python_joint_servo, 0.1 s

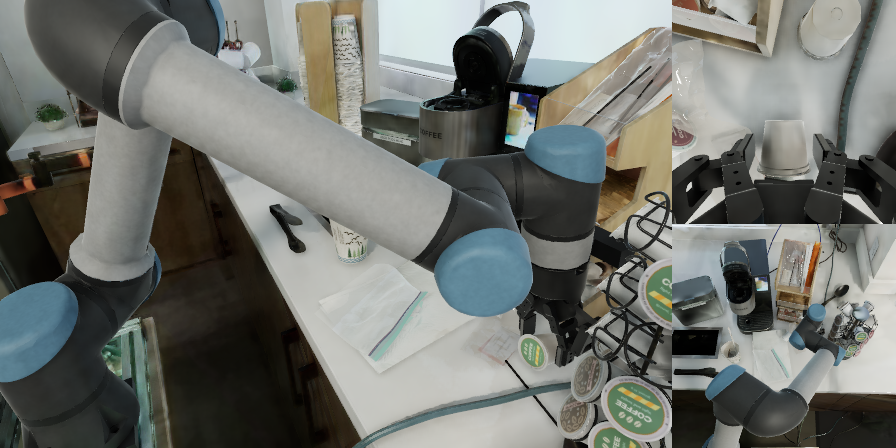R joints -215 -61 92 -126 -87 -34, 624 -264 37, 10 -1 -99, -2 -100 0, 52. Camera 208 -551 488, 34 81 -48, 90 -42 -8
arm.servo_j([-3.761, -1.068, 1.611, -2.200, -1.517, -0.596])
arm.gripper.move(0.052)

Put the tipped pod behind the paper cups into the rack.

arm.servo_j([-3.768, -1.079, 1.643, -2.237, -1.500, -0.608])
arm.gripper.move(0.057)
